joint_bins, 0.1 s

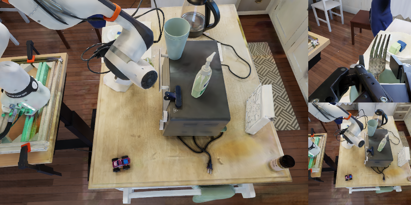R joints -11 22 1 -123 45 90 28, 405 125 147, -46 79 -41, 86 50 -1, 46. Camera 562 -500 832, 1 45 -89, 100 -8 -2

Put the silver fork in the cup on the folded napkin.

128 128 128 128 128 128 128 131
